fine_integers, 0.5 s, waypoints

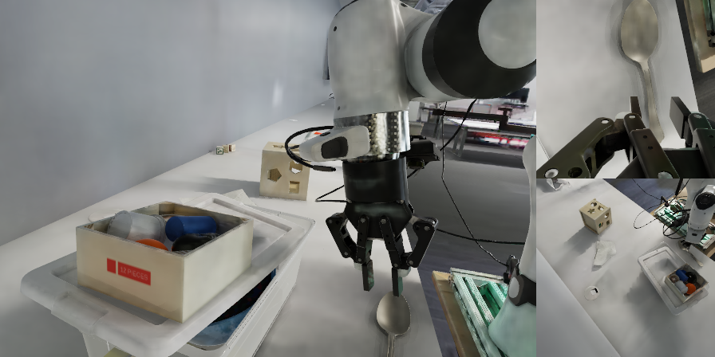R 295 197 94, -23 9 -97, -91 33 24, 34. Camera 354 611 341, 24 -93 -29, -96 -27 7
29468,19717,9441,17149,-24477,-3044,3393

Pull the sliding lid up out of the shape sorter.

31952,8335,11523,11685,-26413,-7664,4202
